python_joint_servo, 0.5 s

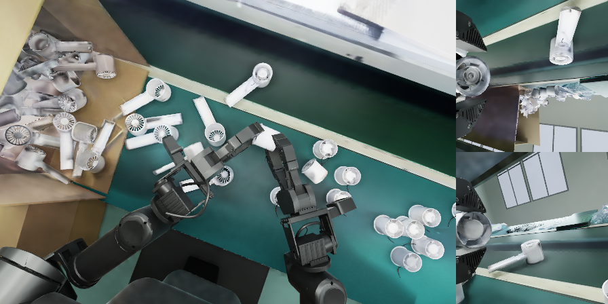R joints 34 -16 9 -133 -112 12 -15, 373 -42 146, 77 61 -17, -28 9 -95, 49. L joints 28 19 -27 -137 92 -3 26, 375 9 150, 80 -53 -30, 29 -10 95, 67. Camera 266 32 758, 7 4 -100, 36 -93 -1
right.servo_j([0.600, -0.287, 0.151, -2.328, -1.955, 0.205, -0.267])
right.gripper.move(0.049)
left.servo_j([0.489, 0.324, -0.471, -2.385, 1.599, -0.060, 0.460])
left.gripper.move(0.067)

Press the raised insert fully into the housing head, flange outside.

right.servo_j([0.599, -0.333, 0.180, -2.338, -1.962, 0.161, -0.252])
right.gripper.move(0.074)
left.servo_j([0.469, 0.355, -0.498, -2.388, 1.609, -0.101, 0.462])
left.gripper.move(0.014)
